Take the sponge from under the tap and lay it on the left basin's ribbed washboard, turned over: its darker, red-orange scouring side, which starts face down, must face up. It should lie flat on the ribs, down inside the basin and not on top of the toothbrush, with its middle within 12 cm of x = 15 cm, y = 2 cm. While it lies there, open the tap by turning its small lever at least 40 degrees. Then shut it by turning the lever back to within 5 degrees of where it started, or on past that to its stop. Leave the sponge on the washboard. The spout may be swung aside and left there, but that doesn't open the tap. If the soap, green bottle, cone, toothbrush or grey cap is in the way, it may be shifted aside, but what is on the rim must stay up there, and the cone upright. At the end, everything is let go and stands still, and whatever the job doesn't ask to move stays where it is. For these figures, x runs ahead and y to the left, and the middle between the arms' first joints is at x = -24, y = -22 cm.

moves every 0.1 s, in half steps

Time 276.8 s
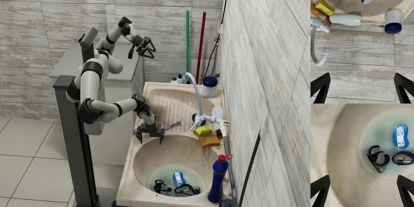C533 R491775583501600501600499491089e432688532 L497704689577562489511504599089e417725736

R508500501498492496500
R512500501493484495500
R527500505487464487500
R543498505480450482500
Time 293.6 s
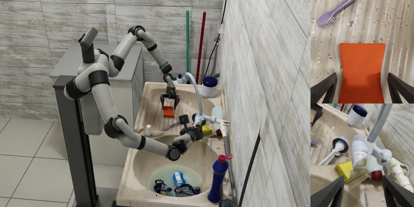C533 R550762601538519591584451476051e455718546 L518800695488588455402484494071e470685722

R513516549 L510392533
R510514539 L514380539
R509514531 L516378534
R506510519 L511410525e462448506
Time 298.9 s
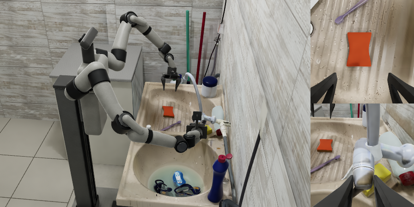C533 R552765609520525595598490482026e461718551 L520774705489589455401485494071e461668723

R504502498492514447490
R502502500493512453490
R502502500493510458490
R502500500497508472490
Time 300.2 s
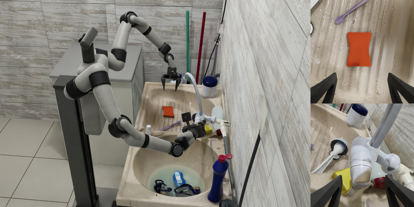C533 R553765609538519591584452475061e458721550 L520774705489589455401485494071e461668723

R496498502500498500514
R496500502
hold
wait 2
R492494483
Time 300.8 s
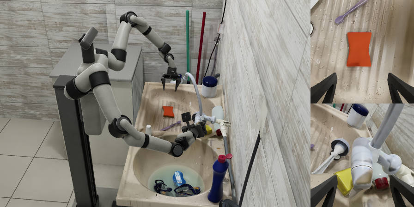C533 R552765609537519591584452475069e458721549 L520774705489589455401485494071e461668723

R486490465
R475488434
R469486417
R474490430
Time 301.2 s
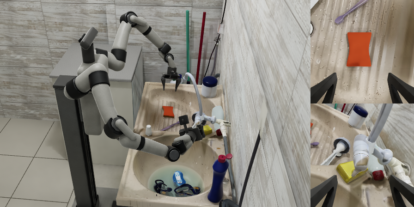C533 R548762597537519591584452476069e454718545 L520774705489589455401485494071e461668723

R483496454
R490498483
R496498496
hold
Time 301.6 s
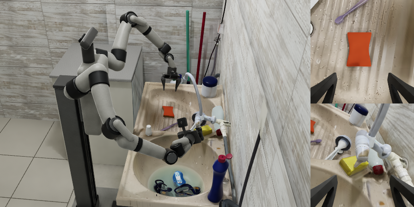C533 R546762594537520591585452476069e452717543 L520774705489589455401485494071e461668723

hold
hold
hold
hold
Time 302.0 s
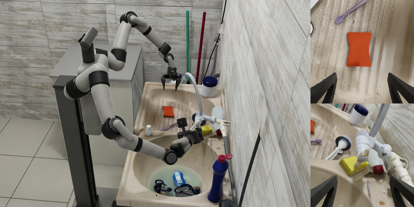C533 R546762593537520591585452476069e452717543 L520774705489589455401485494071e461668723

hold
hold
hold
hold
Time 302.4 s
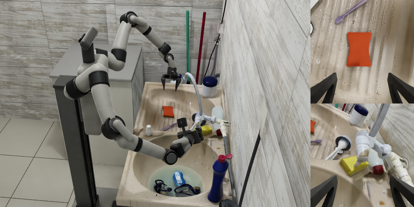C533 R546762593537520591585452476069e452717543 L520774705489589455401485494071e461668723

hold
hold
hold
hold
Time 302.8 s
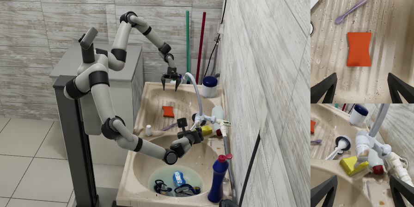C533 R546762593537520591585452476069e452717543 L520774705489589455401485494071e461668723

done
